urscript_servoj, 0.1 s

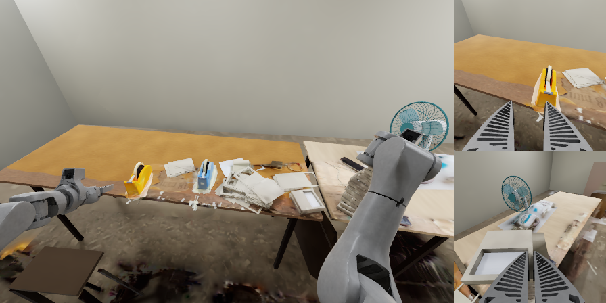R joints -31 12 26 -125 6 -72 -46, 563 -575 338, 45 -72 -53, -85 -53 -1, 9. L joints 62 43 -17 -95 -45 41 1, 605 556 165, 78 14 -61, 17 -99 0, 59. Base. Camera 63 27 758, 81 0 -59, 1 -100 1
servoj([-0.5488, 0.2074, 0.4480, -2.1811, 0.1089, -1.2571, -0.7960]) # right
rq_move(236) # right
servoj([1.0792, 0.7540, -0.3037, -1.6569, -0.7869, 0.7225, 0.0151]) # left
rq_move(129) # left
set_base([0.000, 0.000, 0.0000])

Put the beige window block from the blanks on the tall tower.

servoj([-0.4944, 0.1251, 0.5453, -2.1383, 0.1279, -1.3254, -0.7197]) # right
rq_move(255) # right
rq_move(127) # left
set_base([0.000, 0.000, -0.0001])
